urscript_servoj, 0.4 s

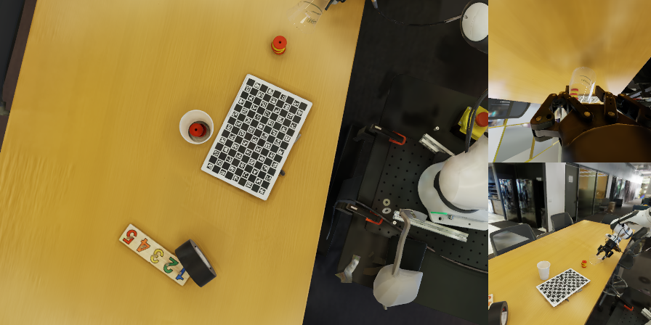R joints -74 58 31 -82 13 108 -131, 492 -369 50, 22 70 -68, -95 30 0, 62. Camera 488 219 1473, 3 -7 -100, -94 -35 0
servoj([-1.2999, 1.0197, 0.5400, -1.4358, 0.2307, 1.8878, -2.2881])
rq_move(66)

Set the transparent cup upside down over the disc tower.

servoj([-1.2705, 1.0441, 0.5193, -1.4025, 0.1979, 1.8978, -2.2832])
